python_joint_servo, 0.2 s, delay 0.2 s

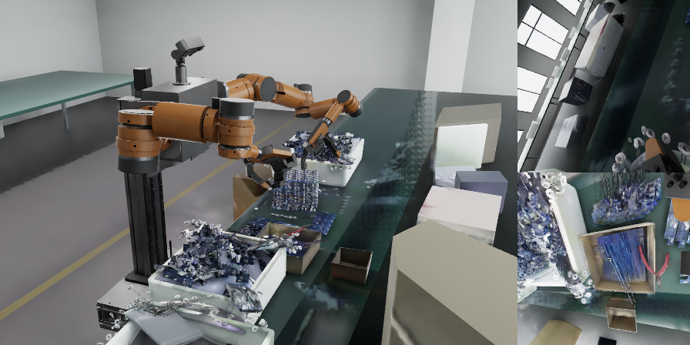R joints -2 70 2 -109 18 46 51, 319 -41 213, 13 -26 -96, -82 -58 5, 14, tips -96 -80 143, -89 -102 140, -55 -105 135, -38 -90 41, -19 -109 34. L joints -94 -26 -110 86 -109 -125 -29, 428 511 160, 77 0 -64, -31 -88 -37, 151, tips -95 46 167, -183 208 115, -160 232 110, -37 90 43, -18 109 35. Camera 855 -1678 901, -32 88 -34, 94 34 0
right.servo_j([-0.038, 1.217, 0.037, -1.903, 0.313, 0.805, 0.889])
right.gripper.move(0.014)
right.move_thumb(-0.096, -0.080, 0.143)
right.move_index(-0.089, -0.102, 0.140)
right.move_middle(-0.055, -0.105, 0.135)
right.move_ring(-0.038, -0.090, 0.041)
right.move_little(-0.019, -0.109, 0.034)
left.servo_j([-1.635, -0.458, -1.921, 1.497, -1.894, -2.181, -0.505])
left.gripper.move(0.151)
left.move_thumb(-0.095, 0.046, 0.167)
left.move_index(-0.183, 0.208, 0.115)
left.move_middle(-0.160, 0.232, 0.110)
left.move_ring(-0.037, 0.090, 0.043)
left.move_little(-0.018, 0.109, 0.035)

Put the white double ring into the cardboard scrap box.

right.servo_j([-0.111, 1.177, 0.020, -1.876, 0.234, 0.791, 0.916])
right.gripper.move(0.012)
right.move_thumb(-0.096, -0.081, 0.142)
right.move_index(-0.089, -0.103, 0.140)
right.move_middle(-0.055, -0.106, 0.135)
right.move_ring(-0.038, -0.091, 0.042)
right.move_little(-0.019, -0.109, 0.035)
left.move_thumb(-0.094, 0.046, 0.167)
left.move_index(-0.183, 0.207, 0.115)
left.move_little(-0.019, 0.109, 0.035)
